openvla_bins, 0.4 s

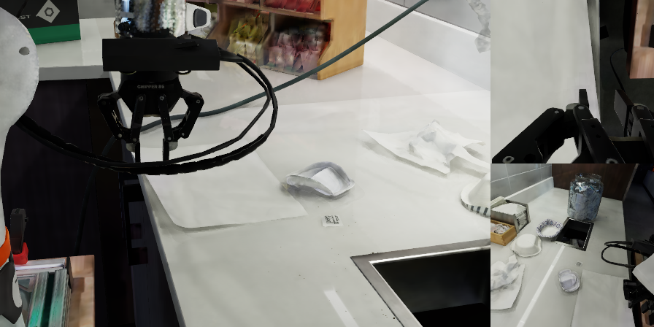R -125 -6 913, -3 93 37, -98 3 -18, 33. Camera 395, 0 -92 -38

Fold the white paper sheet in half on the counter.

125 133 135 130 112 117 96
